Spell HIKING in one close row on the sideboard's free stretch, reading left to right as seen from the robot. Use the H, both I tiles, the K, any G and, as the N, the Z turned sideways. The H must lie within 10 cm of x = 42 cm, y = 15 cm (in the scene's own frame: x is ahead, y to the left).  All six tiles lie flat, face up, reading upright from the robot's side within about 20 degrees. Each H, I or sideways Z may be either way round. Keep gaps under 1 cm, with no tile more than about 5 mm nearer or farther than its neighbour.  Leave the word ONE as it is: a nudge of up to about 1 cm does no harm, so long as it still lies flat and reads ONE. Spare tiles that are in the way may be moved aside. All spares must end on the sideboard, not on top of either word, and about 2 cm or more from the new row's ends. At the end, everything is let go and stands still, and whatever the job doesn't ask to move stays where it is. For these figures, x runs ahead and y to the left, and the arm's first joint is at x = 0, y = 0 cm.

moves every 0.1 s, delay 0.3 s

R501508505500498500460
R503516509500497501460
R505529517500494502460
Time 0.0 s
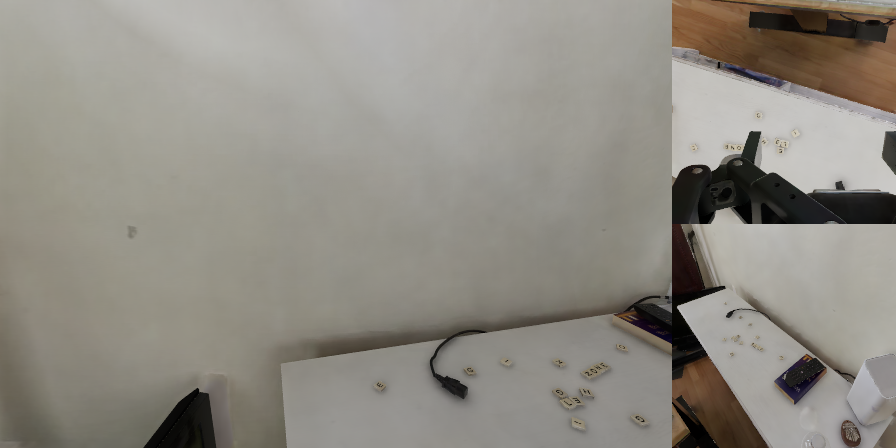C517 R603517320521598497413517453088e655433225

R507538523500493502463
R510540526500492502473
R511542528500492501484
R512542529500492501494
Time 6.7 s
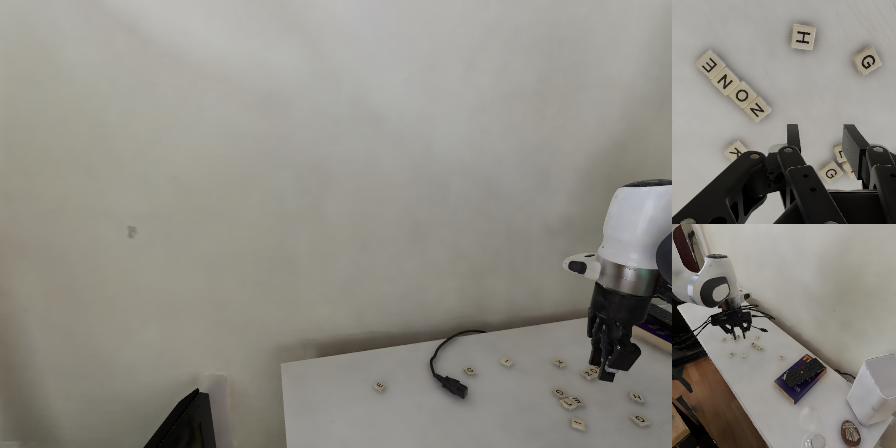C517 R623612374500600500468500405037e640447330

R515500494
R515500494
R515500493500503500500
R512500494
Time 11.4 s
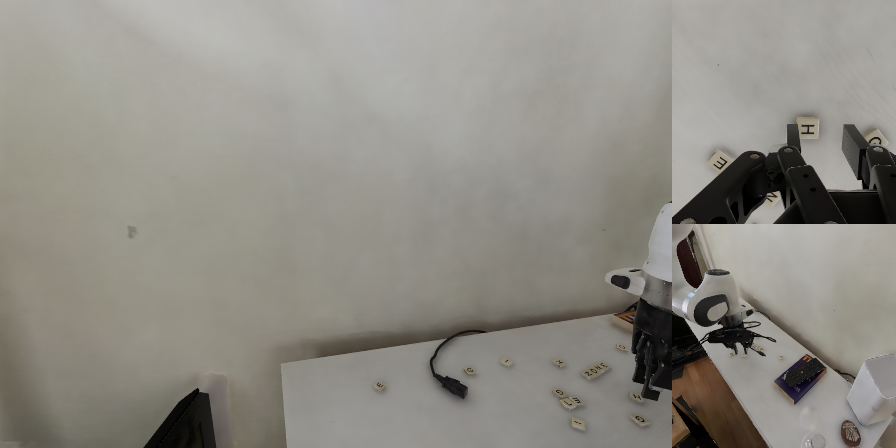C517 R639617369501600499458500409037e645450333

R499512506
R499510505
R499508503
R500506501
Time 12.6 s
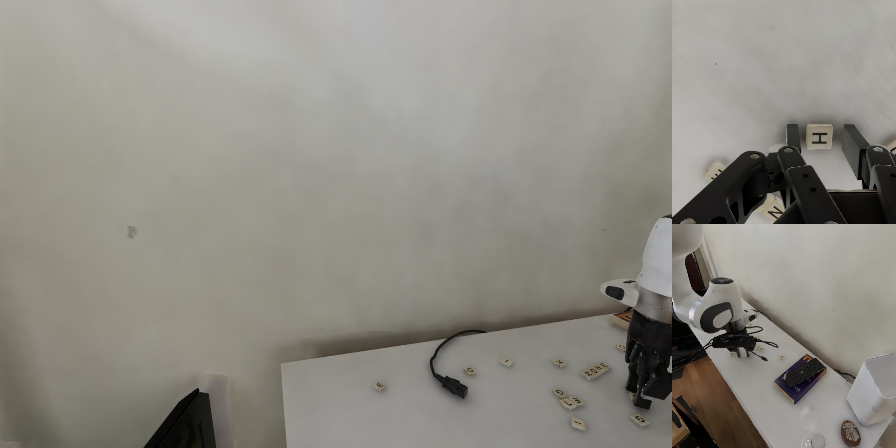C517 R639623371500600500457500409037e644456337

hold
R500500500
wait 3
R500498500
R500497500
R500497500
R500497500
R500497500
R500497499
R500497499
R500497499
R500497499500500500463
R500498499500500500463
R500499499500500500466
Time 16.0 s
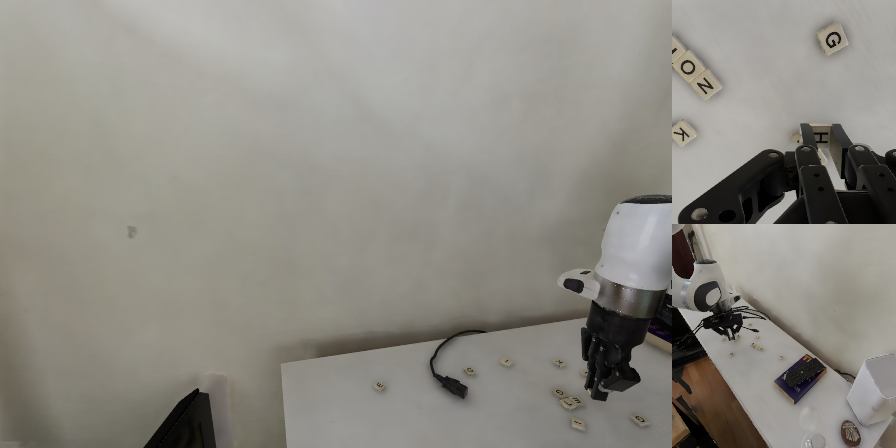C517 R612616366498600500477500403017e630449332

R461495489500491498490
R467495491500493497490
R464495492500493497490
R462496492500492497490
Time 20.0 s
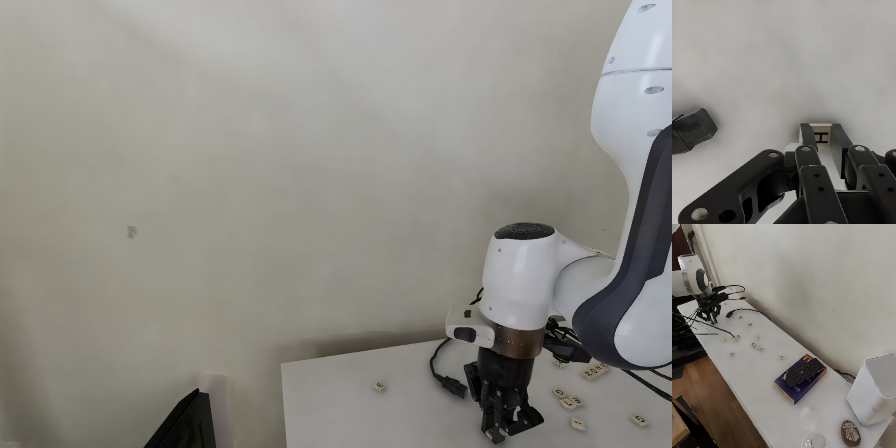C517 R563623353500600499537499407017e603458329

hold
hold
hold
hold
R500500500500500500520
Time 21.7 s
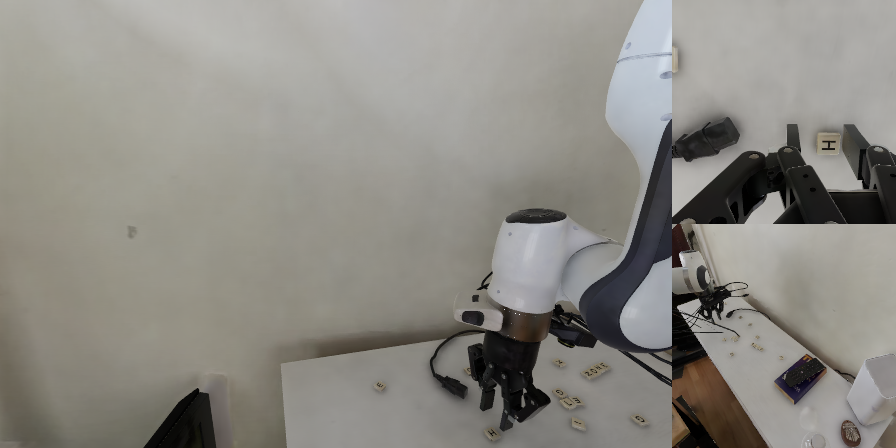C517 R565619357498600501537501407037e607455329

R536491509
R537491511
R541490514
R534490510
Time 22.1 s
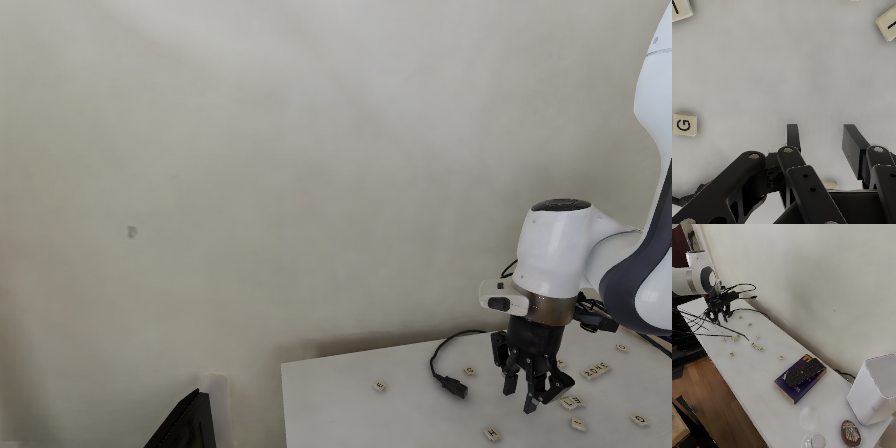C517 R579617363498600500537501407037e617452331

R536490511
R537490511
R540490514
R532491510
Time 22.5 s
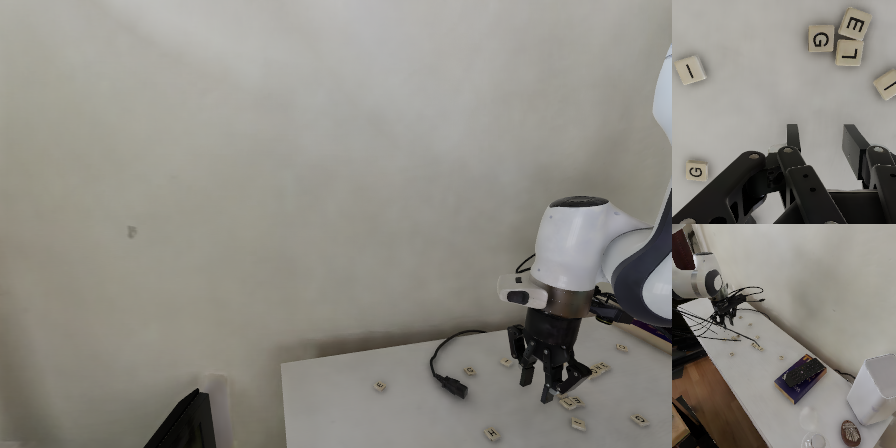C517 R589617368499600500537501407037e622452333

R534491512
R536491513
R536492515
R539492517
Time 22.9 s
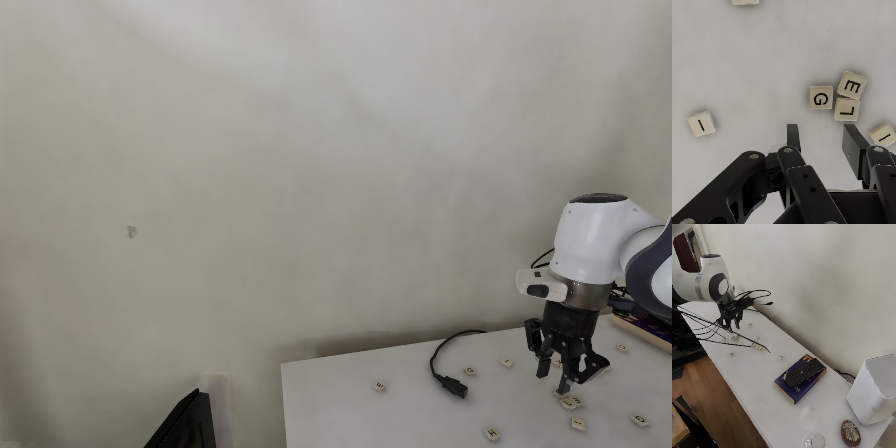C517 R599616373498600501537501407037e630452334

R540492518
R536494516
R531496515
R524499511
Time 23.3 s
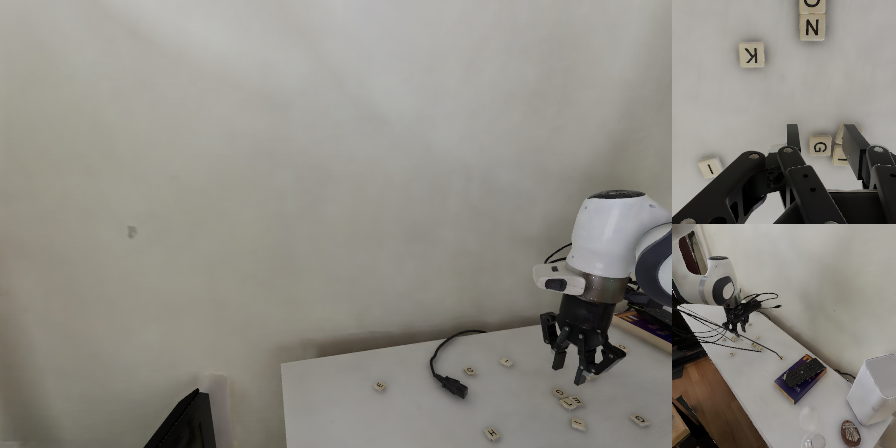C517 R611616378499600501537501407037e638452335

R519502509
R513505506
R509508505
R506509503
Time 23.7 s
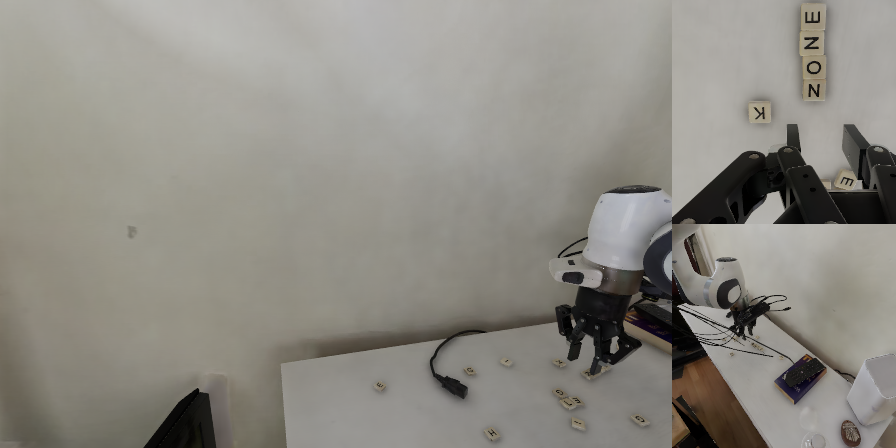C517 R621615383499600502537502407037e644452334

R504510502
R503510502
R503510501
R503510501498500500500
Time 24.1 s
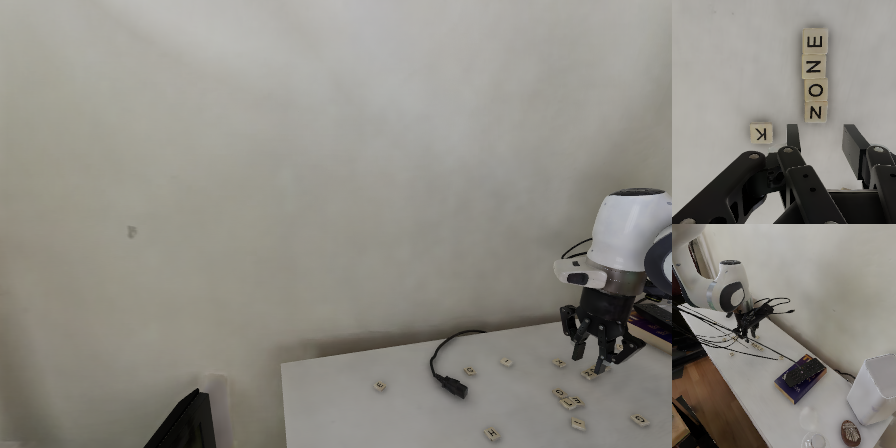C517 R625617385499600502538502407037e647454336

R503510501
R503508501
R503505501
R502503501
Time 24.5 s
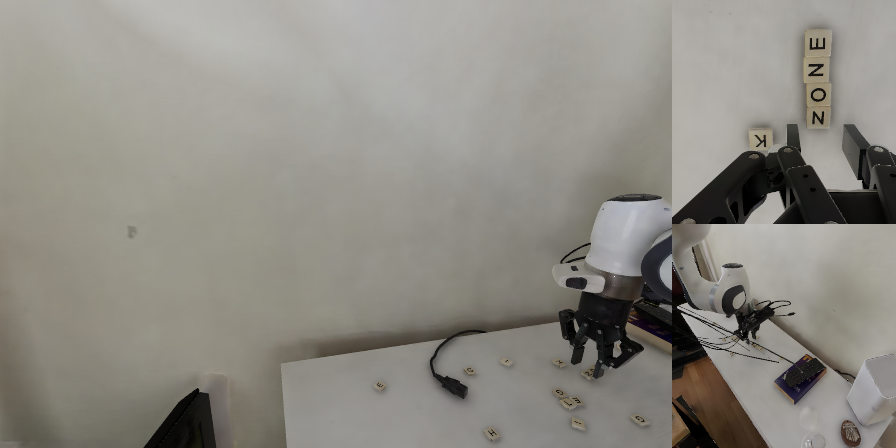C517 R625619385499600501538501407037e647456337

R502501501
R501501501
hold
hold
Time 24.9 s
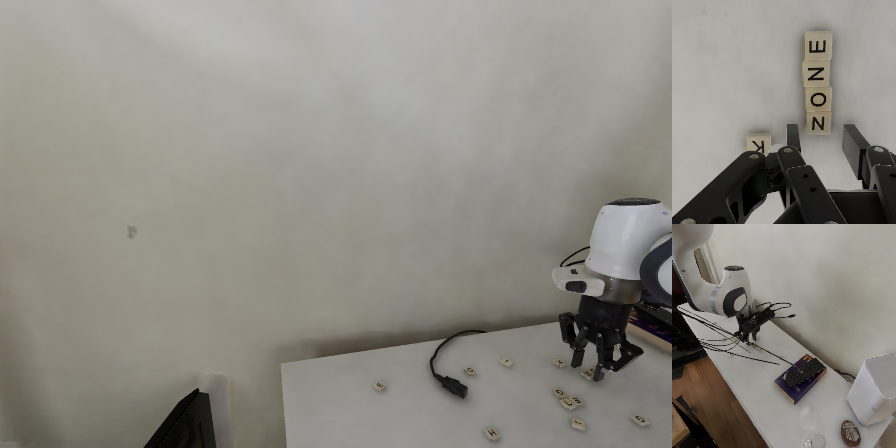C517 R625621385499600500538500407037e648458338

hold
R501502500
R501504499
R501504499
R500505499
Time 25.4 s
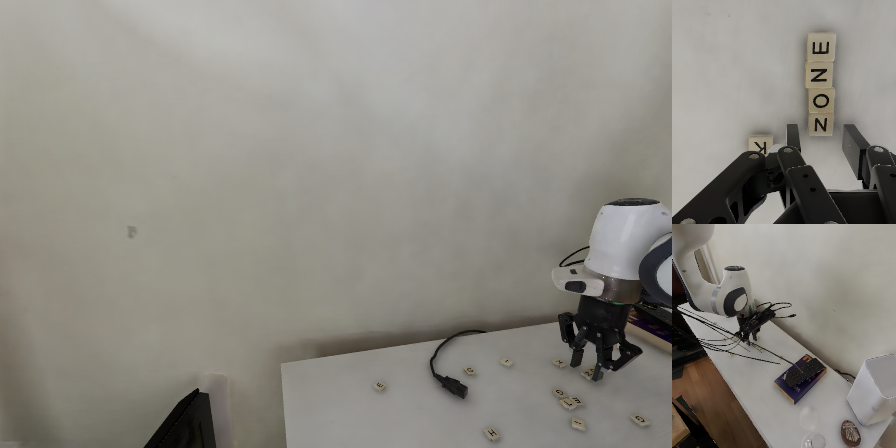C517 R625621386499600500538501408037e648458338

R501504500
R501504500
R501503500
R500502500
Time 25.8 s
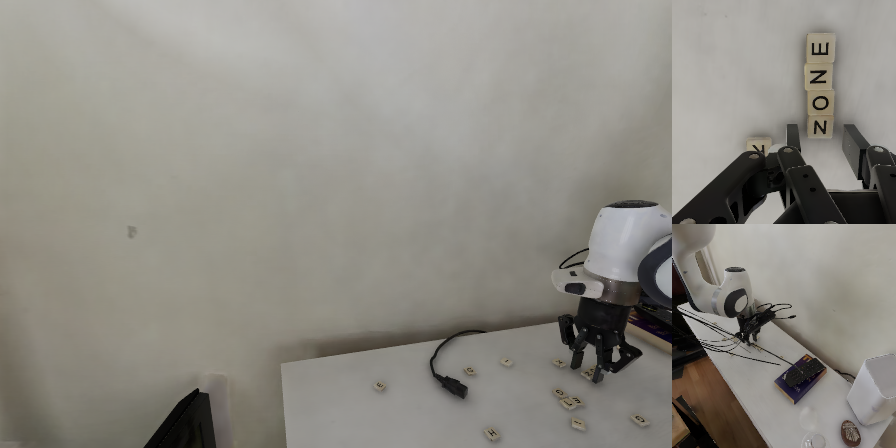C517 R625622385499600500538500407037e648459338

hold
hold
hold
hold
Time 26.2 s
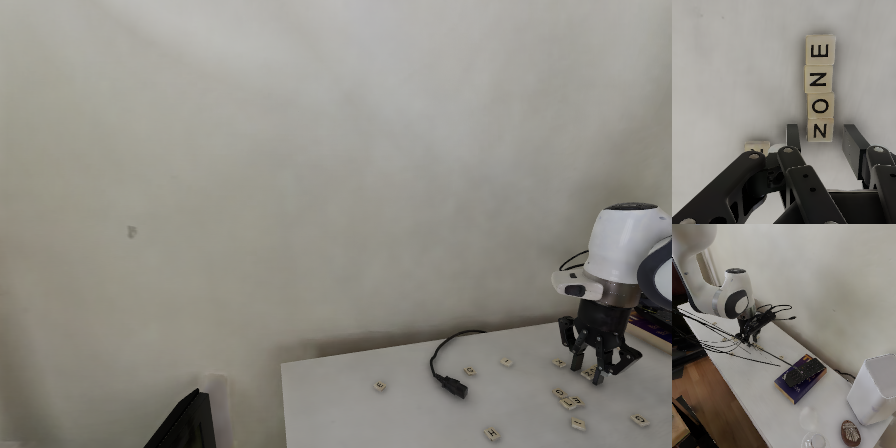C517 R626623385499600499538500407037e648460339

R500500500501500499463
R500500500501500499463
R499500500501500500466
R499500499500500500477
R500497497500501500483
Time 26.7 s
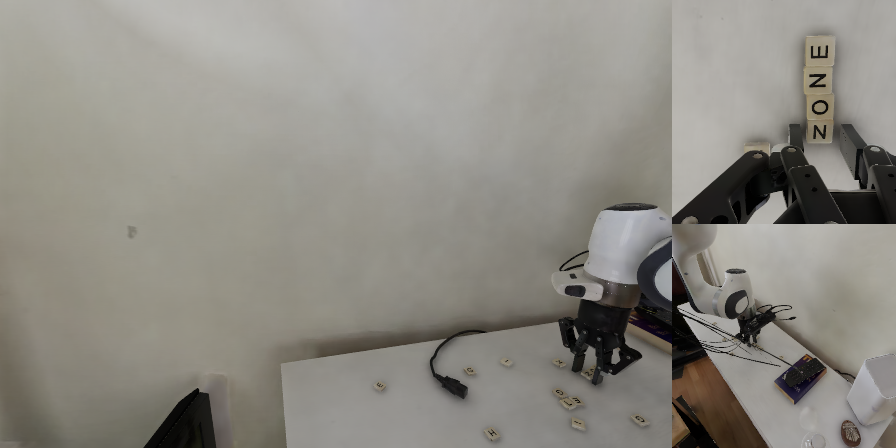C517 R626623385500600499538500407029e648460339

R500497497500501500483
R500497497500501500483
R500497497
R500497497
R500497497
R500497497
R500497497
R500497497
R500497498
R500497499
R499488501501505501490
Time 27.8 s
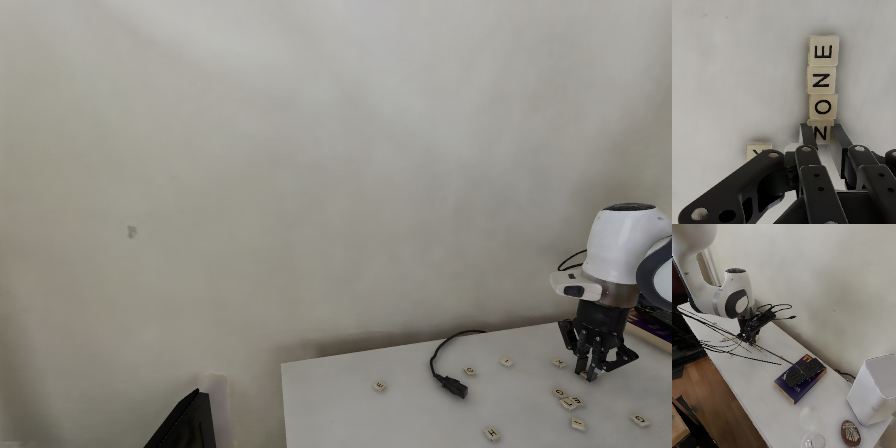C517 R626623386500600500539500408017e647460339

R499480501501509501490
R490473496501516501490
R481470491500522500490
R470475484500525500490
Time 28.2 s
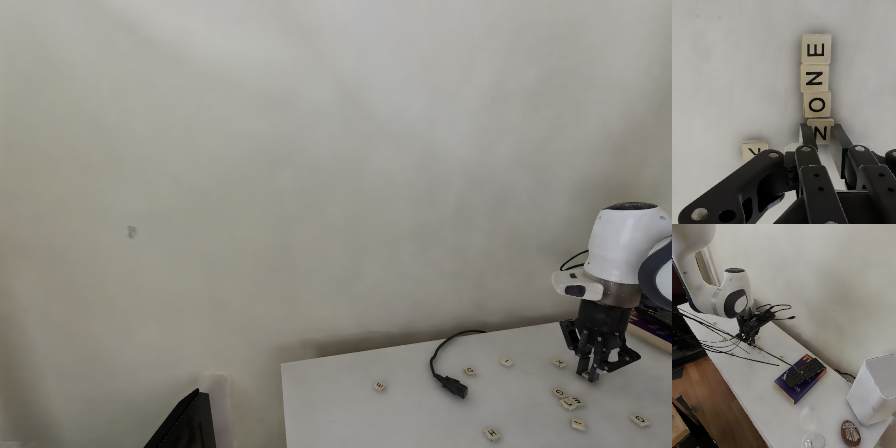C517 R626622385500600500536500407017e646458338

R462482480499526500490
R459490477499527500490
R461495478500527500490
R463498479500527500490
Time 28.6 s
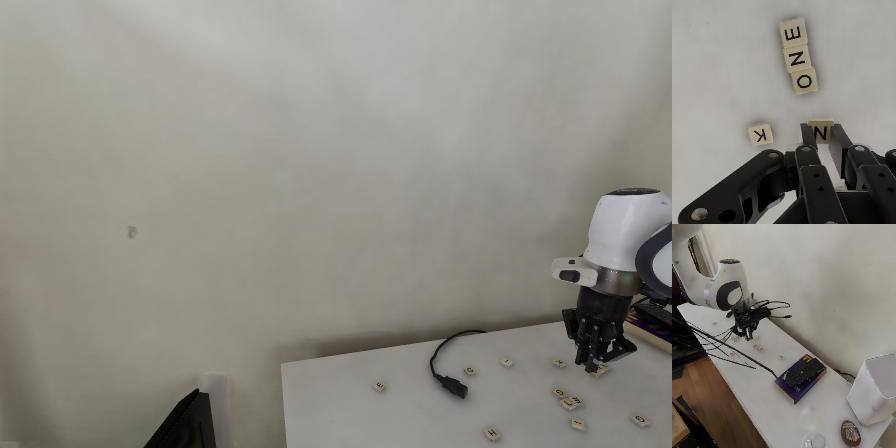C517 R623616384500600501519501402017e644453335

R465499480500527500490
R465499481500528500490
R465499482501528500490
R465499482501528500490
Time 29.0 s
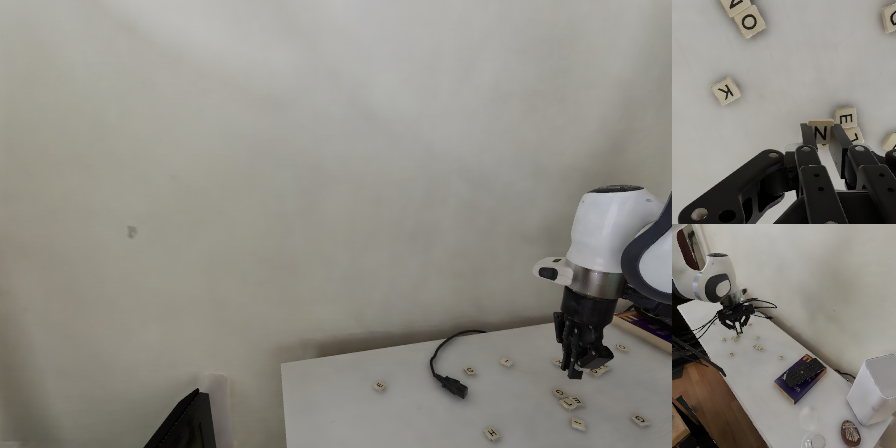C517 R608614376500600500488500401017e632449332

R465499482500527500490
R468500484500527500490
R472501486500527500490
R478503489500527500490
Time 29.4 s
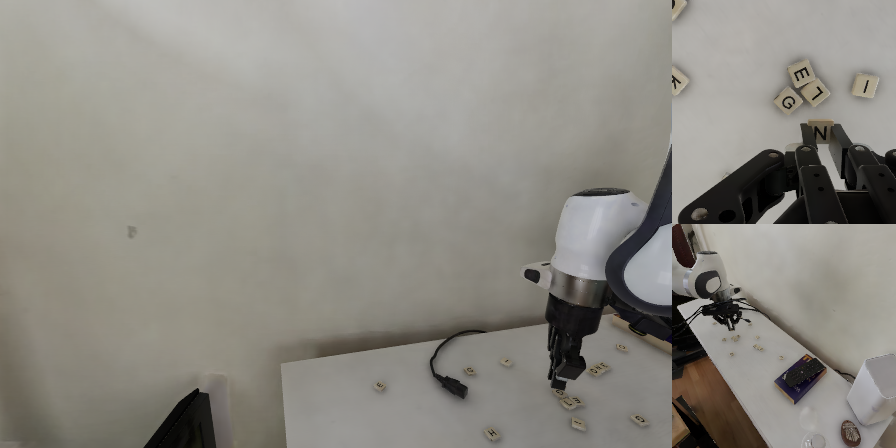C517 R597614369499600500460500408017e622448330

R482505491500527500490
R486507494500527500490
R489509495500527500490
R492512497500527500490
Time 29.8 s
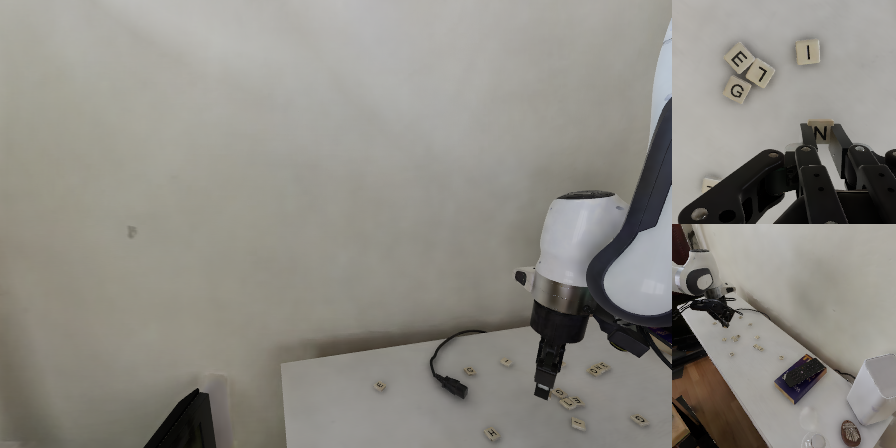C517 R588614365499600500436500423017e614448327

R494514498500527500490
R495516499500524500490
R496518499499520500490
R497519500499513500490
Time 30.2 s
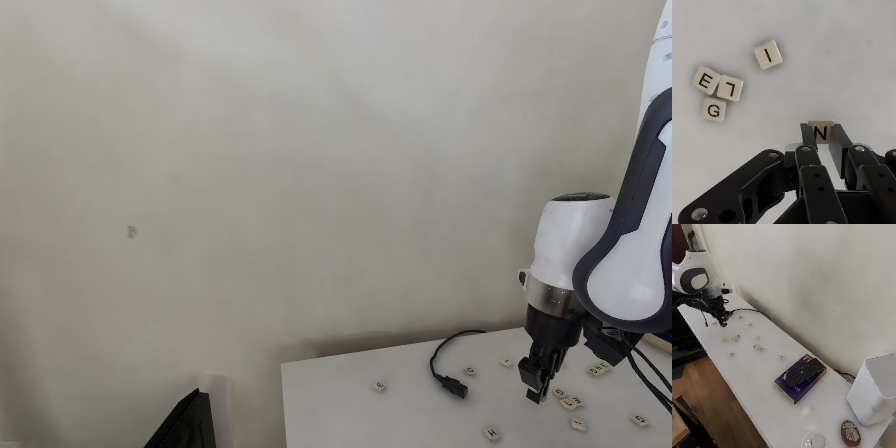C517 R585614363500600501417500444017e609448325

R497520501499507500490
R497518503
R496516504
R495514504
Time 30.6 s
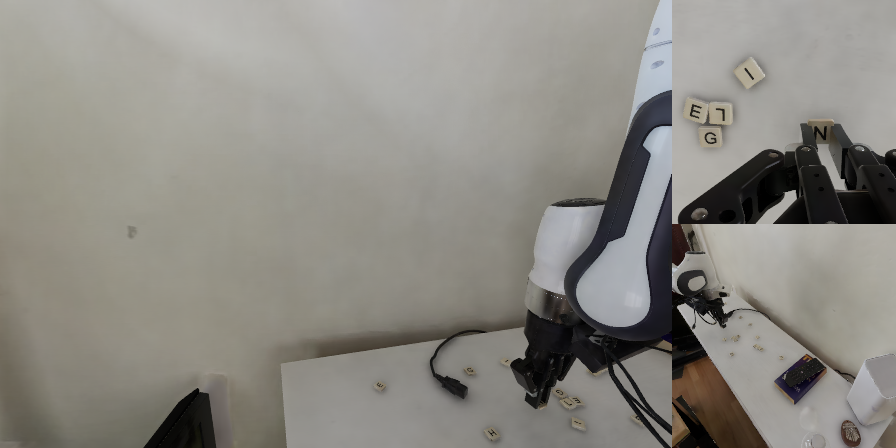C517 R585616362500600501408500461017e607450325

R495512504
R495511504
R496511503
R497510502
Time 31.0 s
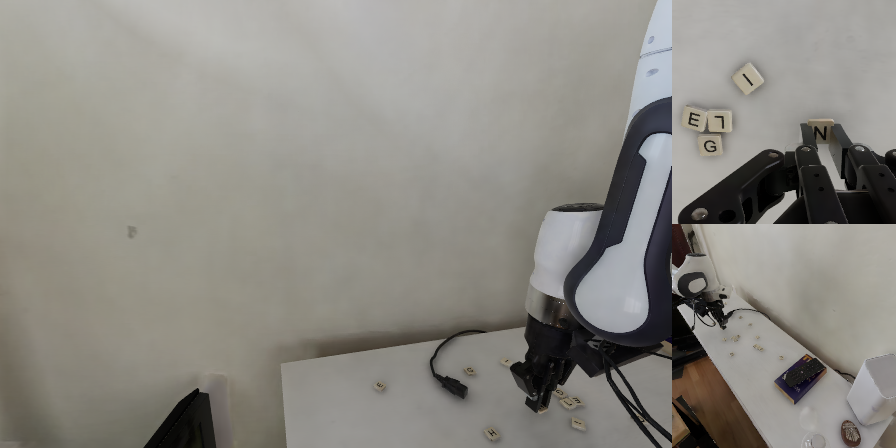C517 R585618362500600500407500463017e606451326

R497509501
R498506500
R498504499
R499502499
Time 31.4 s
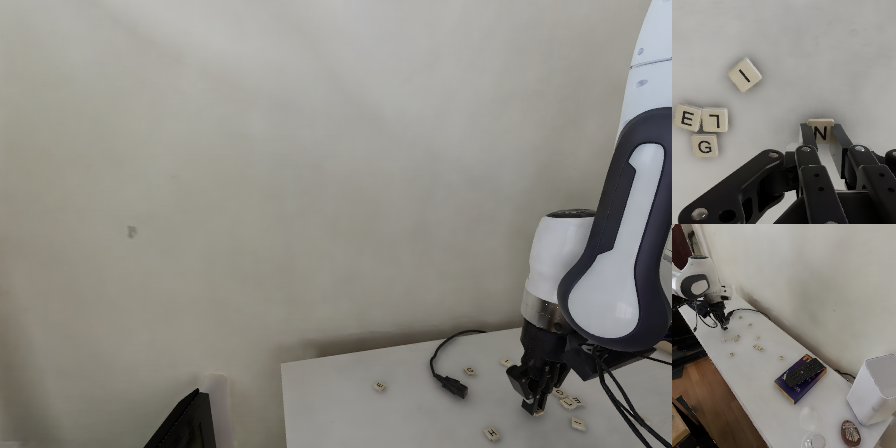C517 R584621363500600500407500463017e606453327

R499501499
R499501499
hold
hold
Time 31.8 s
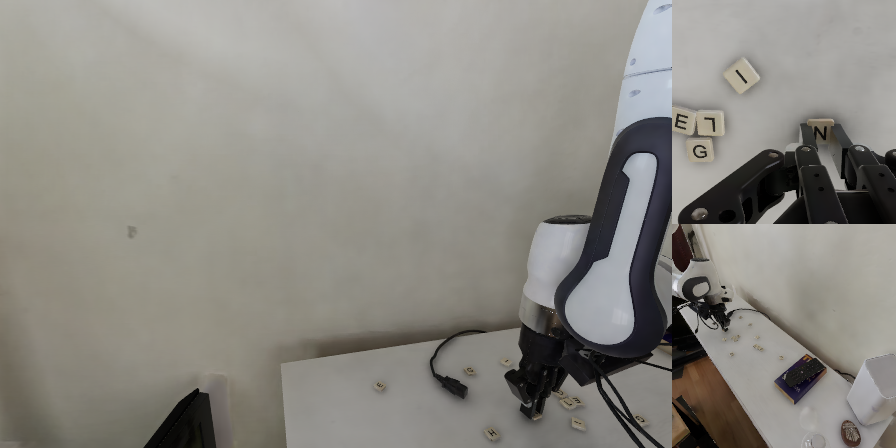C517 R584623363500600500407500463017e605455328

R499499499
R499498499
R499498499
R499498499
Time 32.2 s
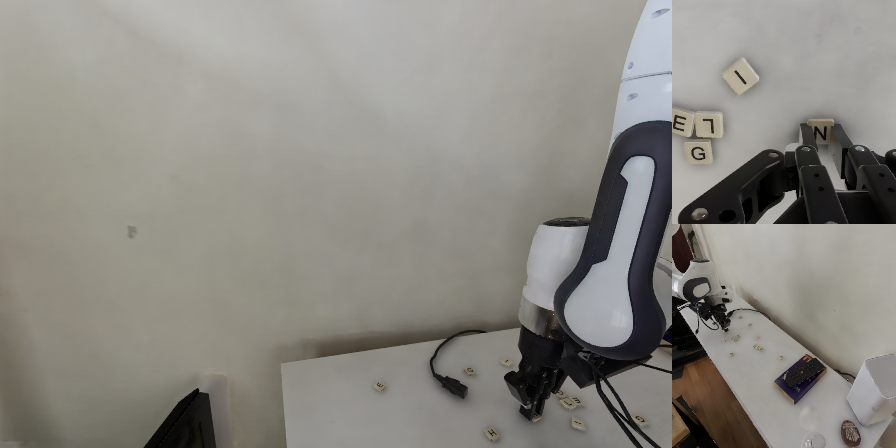C517 R584623363500600500407500463017e605456329

R499498499
R499498499
R499498499
R500498499
R500498499
R501498499
R501498499
R501498499
R501498499
R501498499
R501498499
R501498499
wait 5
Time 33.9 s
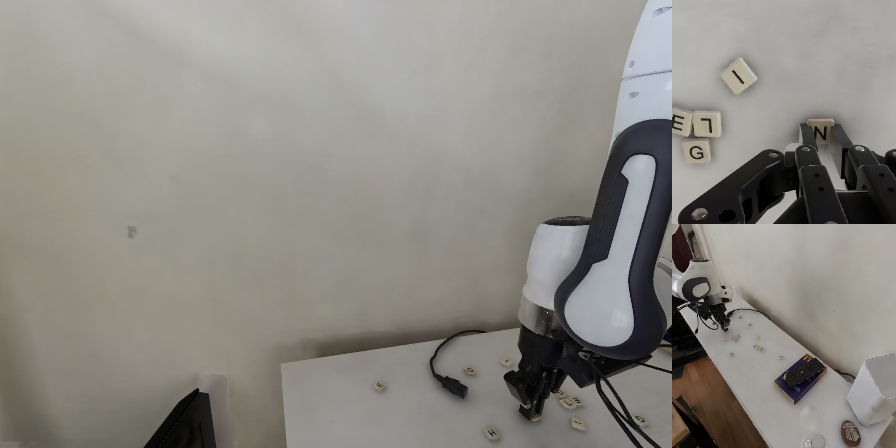C517 R584623363500600500407500463017e605456329

hold
R500500500500500500520
R500500500500499500520
R500499500500499500520
R500498500500499500511
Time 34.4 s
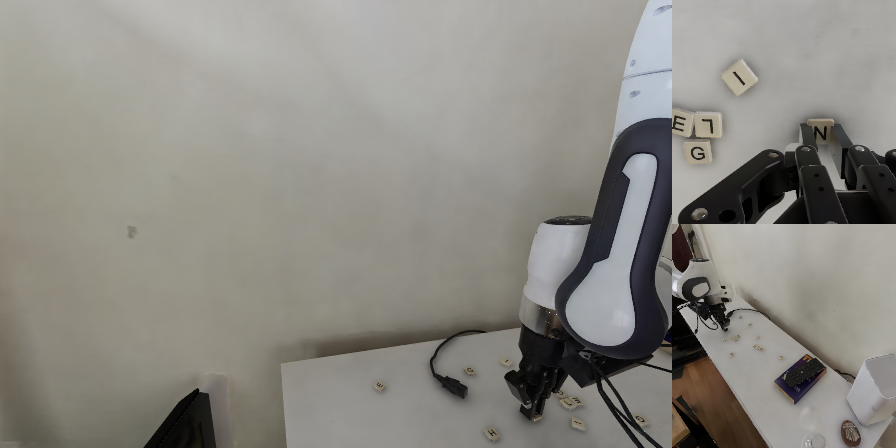C517 R584623362500600500407500463017e605455328

R500490501
R500481501500497500500
R503476514500496500500
R507472525499494499500
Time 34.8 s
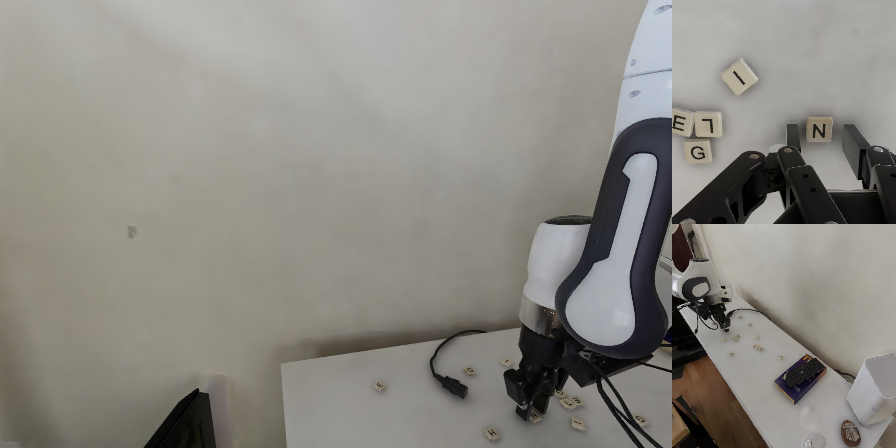C517 R584622363500600500407500463037e605455328

R509477527499494499500
R511485535499493498500
R511493540499493498500
R509500536498493498500
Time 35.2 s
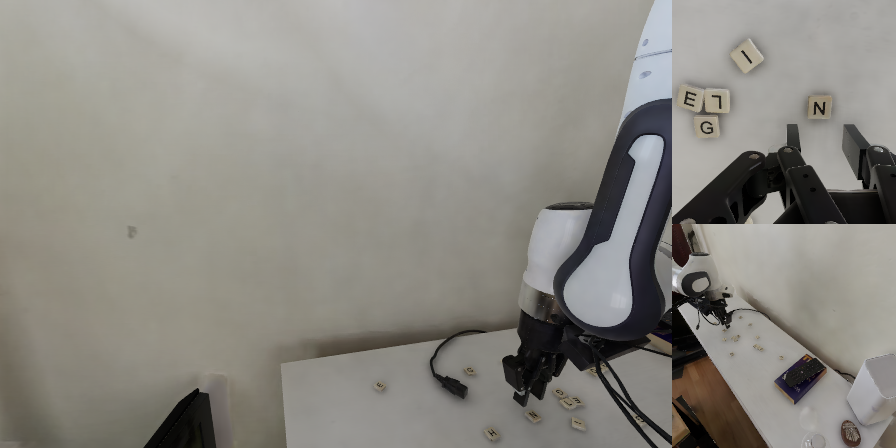C517 R584617366499600501408499461037e608451327

R508503538498492499500
R507506539498492499500
R506510537498491499500
R506513535498491498500
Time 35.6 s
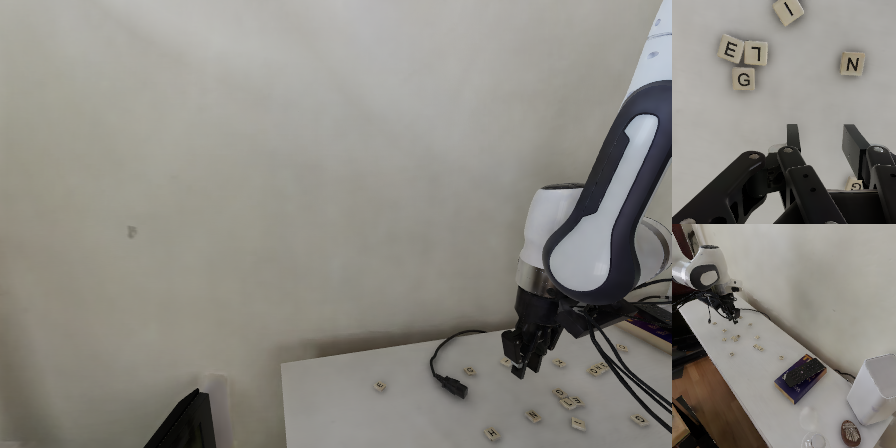C517 R587612376499600502409500458037e612449327

R504516529498490498500
R503518525498490498500
R501520520499490498500
R501520517499490498500
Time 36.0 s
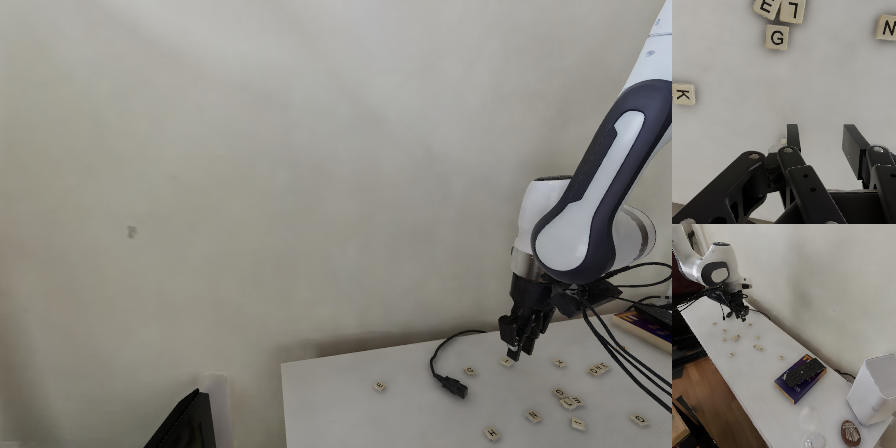C517 R590611386498600501412499453037e617451330

R501521513499490498500
R501520511498490498500
R501520509498491498500
R501520507498492498500
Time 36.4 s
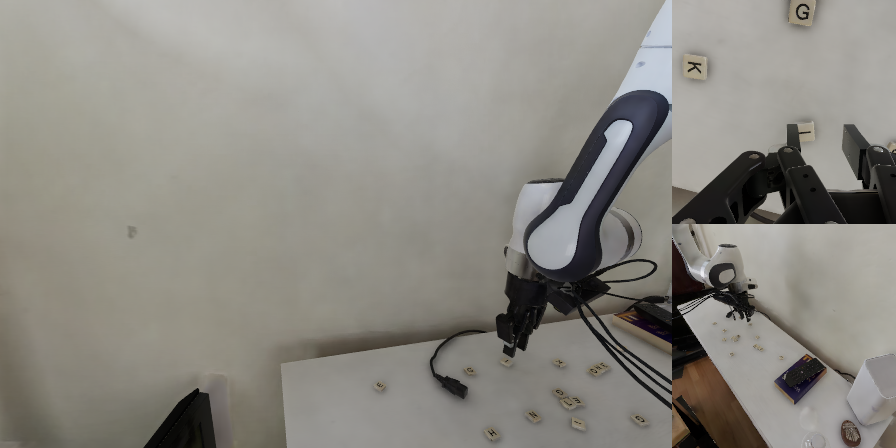C517 R590613391499600502416500446037e618454333

R501520506499494498500
R501520505499496499500
R500517504499496499500
R500514505499497499500
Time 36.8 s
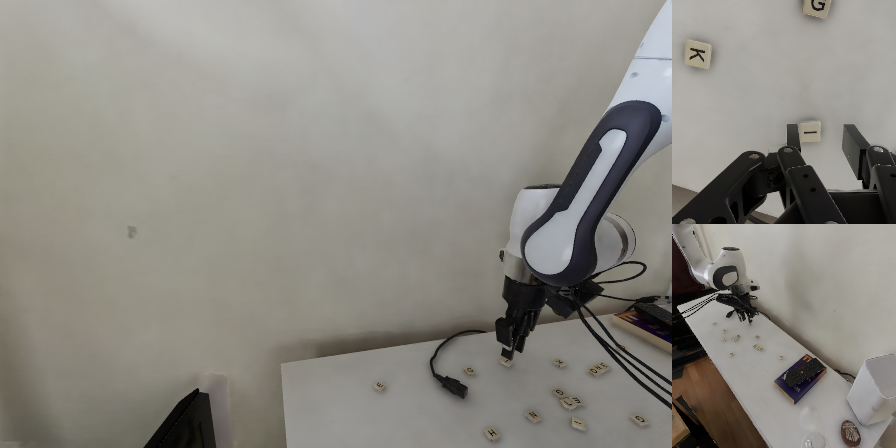C517 R590616393499600501419500442037e618456335

R500512505500497499500
R500511505500497499500
R500511505500497499500
R500511505500497499500
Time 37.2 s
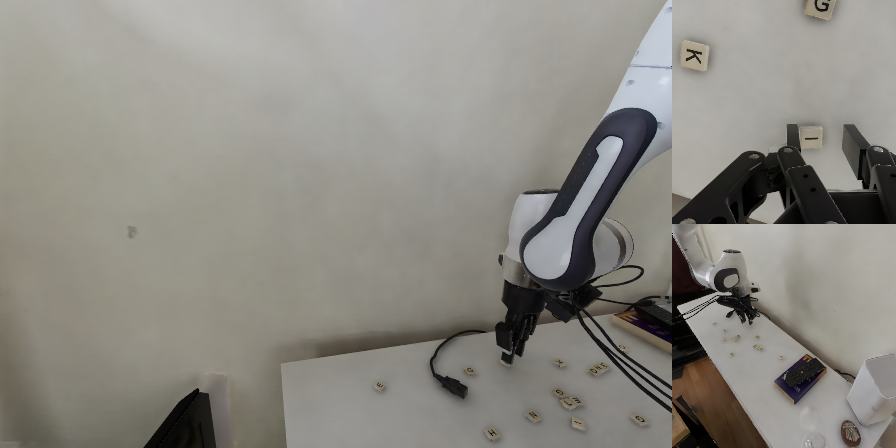C517 R591618393499600500419499441037e618458336

R500512504
R500511503
R500509502
R500506502
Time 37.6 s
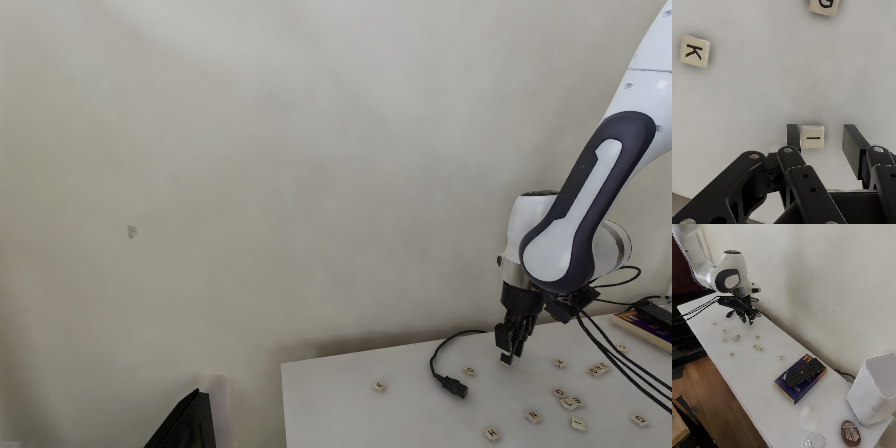C517 R590619393499600501420500440037e618460337

R500504502
R501503501
R501502501
R501502501
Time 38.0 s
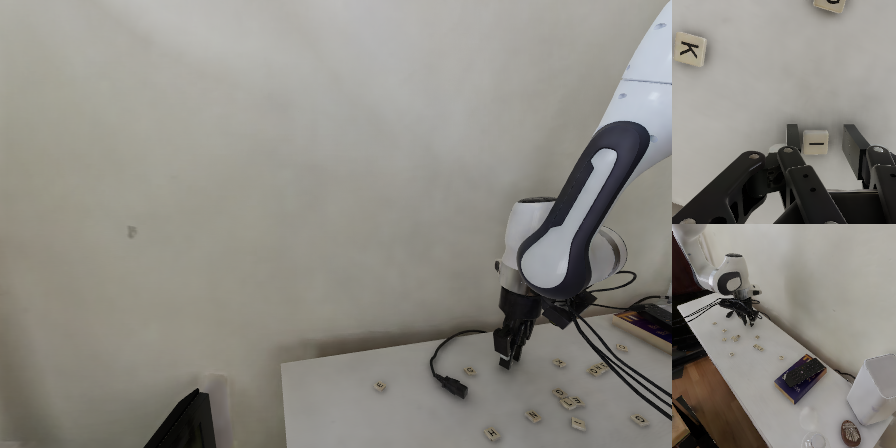C517 R590622394500600500421500439037e617462338

hold
hold
hold
hold
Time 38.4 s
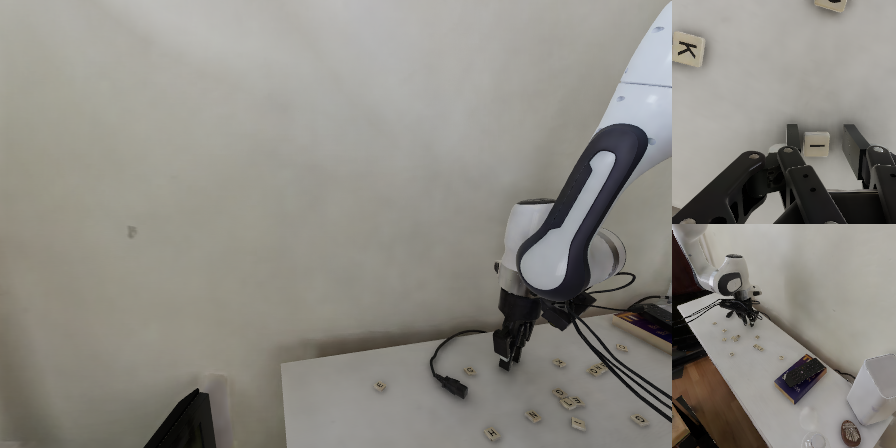C517 R590623394500600500421500439037e617463338

hold
R501499501500500499463
R501499501500500500463
R501500500500500500467
R501500500500500499477
R501500500500500499483
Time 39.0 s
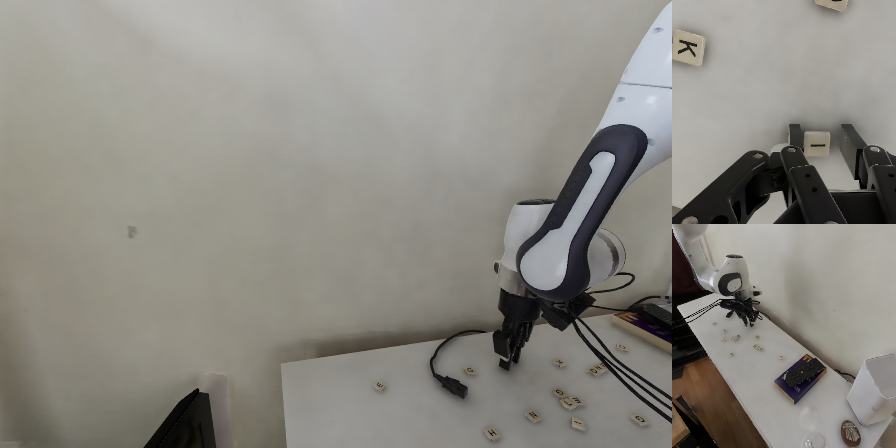C517 R590623394500600500421500439029e617463338

R500500499500500500483
R500500499500500500483
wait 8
R500491499500496500490
R500483499500491500490
R493473486500484500490
R486464472500478500490
R480467458499477500490
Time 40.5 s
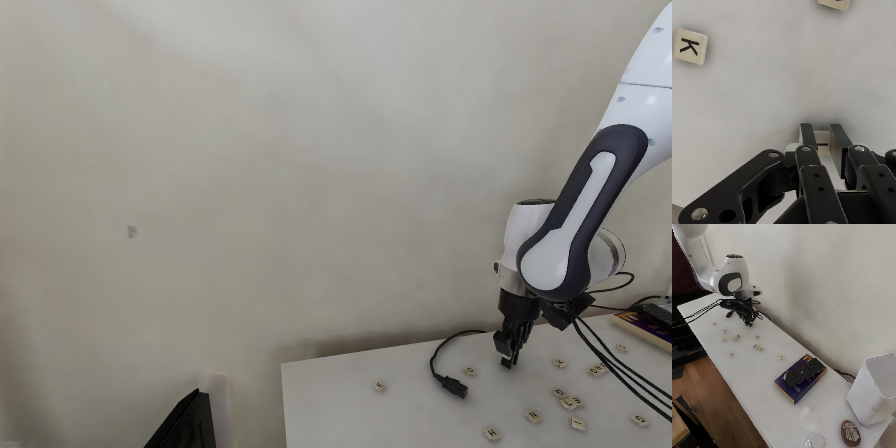C517 R590623394500600500422500437017e617462338

R477473450499478500490
R476481448499479500490
R484487461500485500490
R485489463500484500490
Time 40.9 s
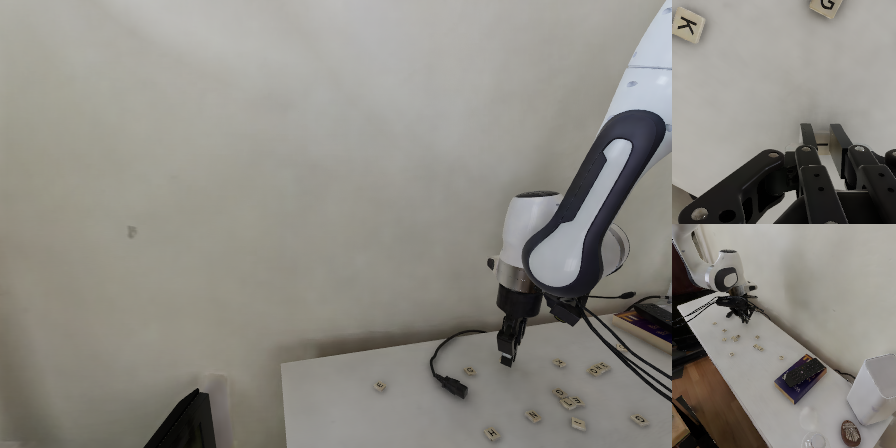C517 R587619390500600501433501426017e617459336

R485490464500482501490
R487490468501483501490
R486490467501480501490
R485490466501477500490
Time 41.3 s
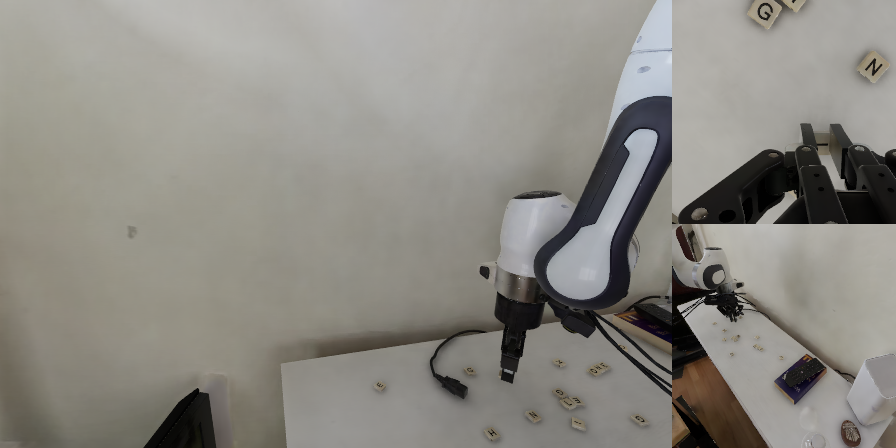C517 R580616376501600499449500414017e613454331

R487490468501473500490
R488491471501472500490
R491493478501472500490
R494494483501472500490
